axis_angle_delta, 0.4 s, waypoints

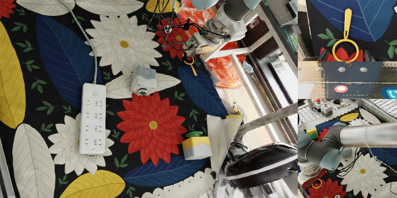R 458 336 23, 0 1 -100, 4 -100 -1, 72. Camera 799 -376 760, -24 50 -83, 39 83 39

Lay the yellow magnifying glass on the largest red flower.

position: -0.1 0.4 -1.0; rotation: 0.03 0.98 0.20 0.2; gripper: 7.1
